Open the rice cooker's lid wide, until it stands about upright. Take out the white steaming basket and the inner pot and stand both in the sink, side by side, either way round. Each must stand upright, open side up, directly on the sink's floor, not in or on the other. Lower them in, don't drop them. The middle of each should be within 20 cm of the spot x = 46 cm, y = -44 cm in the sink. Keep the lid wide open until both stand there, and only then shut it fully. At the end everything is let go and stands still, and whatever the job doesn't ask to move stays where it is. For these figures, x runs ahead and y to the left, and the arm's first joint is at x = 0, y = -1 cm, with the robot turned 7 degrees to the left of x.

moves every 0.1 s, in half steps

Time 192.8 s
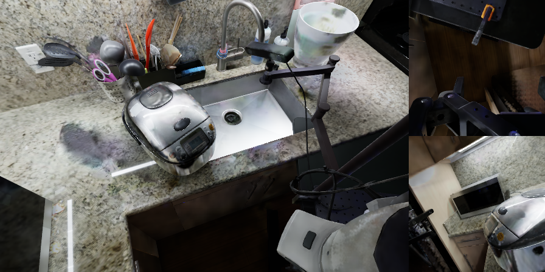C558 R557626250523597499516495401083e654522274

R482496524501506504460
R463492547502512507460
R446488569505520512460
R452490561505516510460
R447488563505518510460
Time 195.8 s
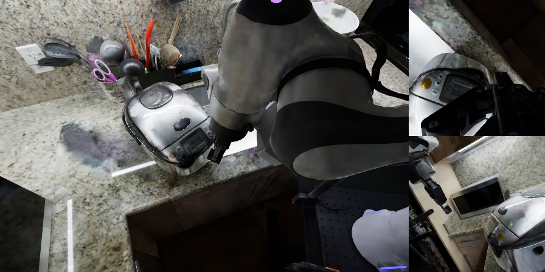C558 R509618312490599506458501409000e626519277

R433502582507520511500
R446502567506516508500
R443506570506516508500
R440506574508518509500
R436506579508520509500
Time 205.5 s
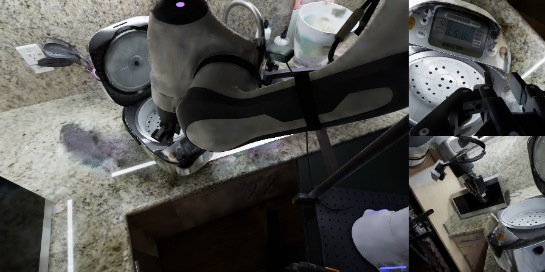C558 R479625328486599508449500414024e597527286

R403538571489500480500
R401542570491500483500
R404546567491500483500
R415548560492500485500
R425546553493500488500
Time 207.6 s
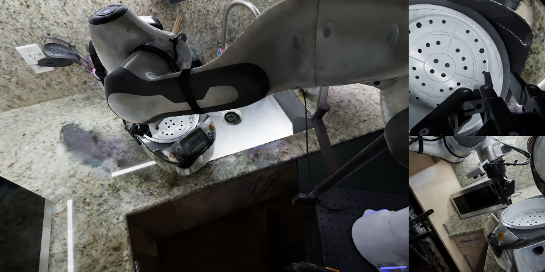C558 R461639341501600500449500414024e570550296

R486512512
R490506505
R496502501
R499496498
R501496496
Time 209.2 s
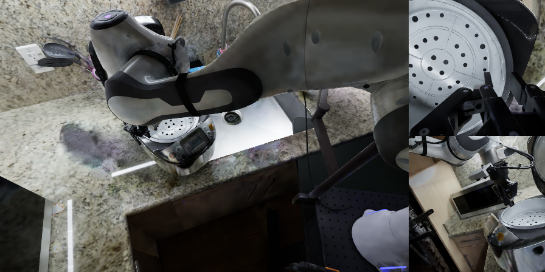C558 R460642342500600500449500414024e569552297

R501526498
R500520500
R498512499
R498510499
R498508499500500500476
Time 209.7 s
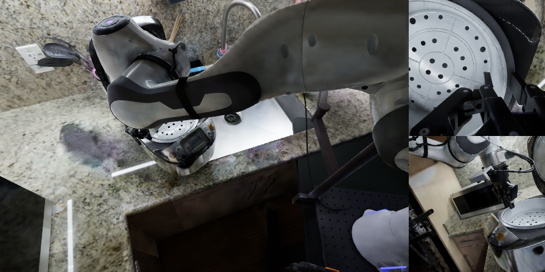C558 R460644341501600499449500414023e569552297

R498508499500500500476
R499508502500500500479
R501508502500500500489
R501508502500500500490
R501508502500500500490
R501508502
R501508502
R501508502
R501508502
R500486500
R498464499
R498424499
R499386498
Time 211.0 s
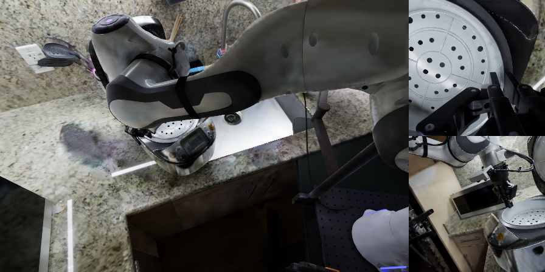C558 R459642341499600500449499414011e569552297

R503352497
R507332496
R510366495
R510410495
R510452495
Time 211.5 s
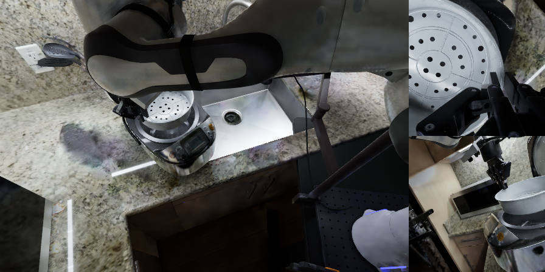C558 R458623341498600500449499414010e571549296

R510474495
R507482496
R505486497
R501490498
R500496500
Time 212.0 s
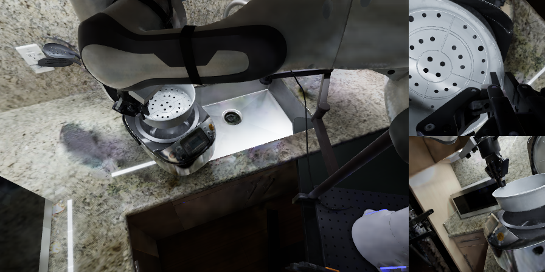C558 R460620341500600499449499414010e571549296

hold
hold
hold
R521498521504506501490
R542494540505510504490
R558490555506514506490
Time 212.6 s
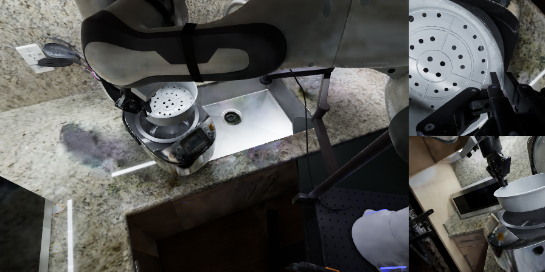C558 R462620344501600500447501415010e572548297

R573490562508516509490
R582488560507516511490
R585490557507516512490
R588496556507514512490
R586502555509514511490
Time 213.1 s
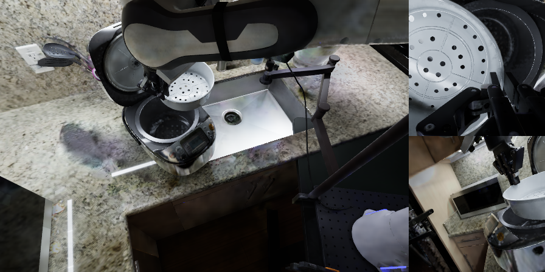C558 R473618359497600505439502421010e580540297

R584506553509512511490
R582514552509510511490
R582520554512510510490
R580522554512508510490
R580532547512508508490
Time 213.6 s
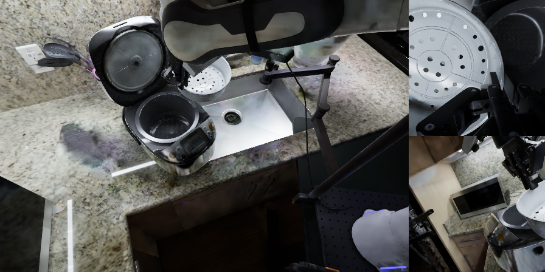C558 R485621371493599509432502427010e588535298

R581538543515506507490
R581544537515506505490
R578554519513506504490
R575564502511508503490
R568568489511508505490
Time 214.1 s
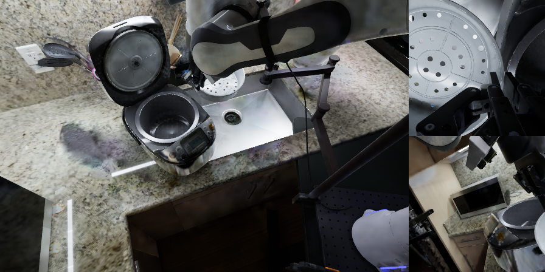C558 R497632379492599515428505431010e592532298

R568570477509506505490
R569570467507504504490
R570564463506502506490
R577558461506500506490
R583550460505500506490
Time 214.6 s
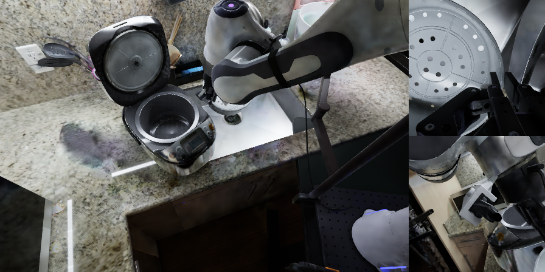C558 R508647377492598517425505434010e594531297

R587544460505498506490
R590542465505496504490
R593542468503492503490
R590542471503490503490
R585548476503484503490
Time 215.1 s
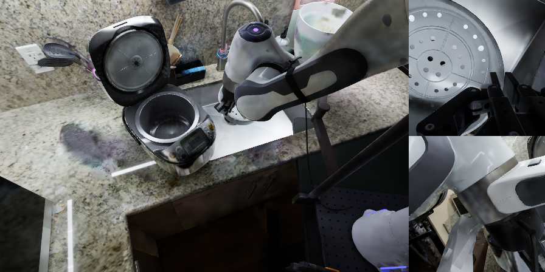C558 R522657374493598516425505434010e598529297

R577556480504482501490
R571558480502480501490
R558568482502480499490
R548578487502480499490
R537584488502480499490
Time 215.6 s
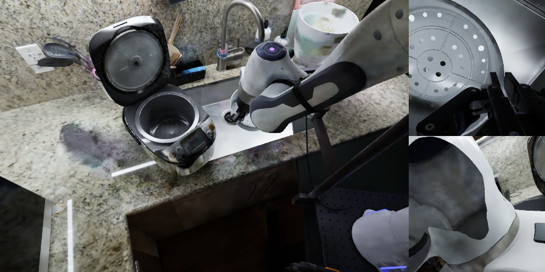C558 R535670374495599516431508428010e598530300

R532590491500482500490
R530592490498482499490
R528590492498484499490
R533588495498488501490
R537584496494490505490
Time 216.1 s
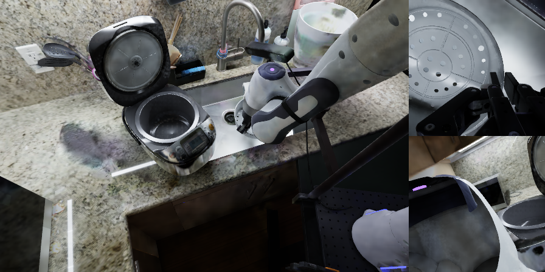C558 R543687374498599513437509423010e592537307

R538578499494492505490
R546570506491496508490
R548558508491498508490
R543548509493500510490
R533534508495500511490
